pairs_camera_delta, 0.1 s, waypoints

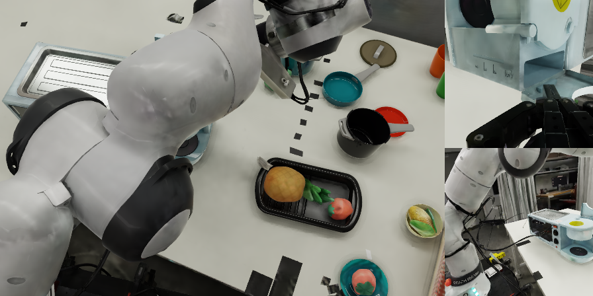R -20 -190 829, -75 17 63, -63 -47 -62, 1. Camera 874, 0 -48 -88

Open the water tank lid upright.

position x=+1 y=+2 z=-4 rotation rx=+0.0 ry=-0.1 rz=+0.2 grip=-1
